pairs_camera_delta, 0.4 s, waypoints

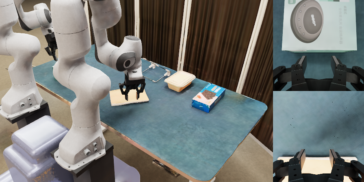R -23 31 1326, -2 82 58, -98 11 -18, 45. L -494 -216 1627, 27 91 32, -63 41 -66, 45. Camera 807, 0 -85 -53

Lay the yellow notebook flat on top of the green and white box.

R: rotation rx=-0.1 ry=+0.1 rz=+0.1 grip=-1 | L: position x=+45 y=-3 z=-23 rotation rx=+1.5 ry=+3.1 rz=+3.6 grip=+1
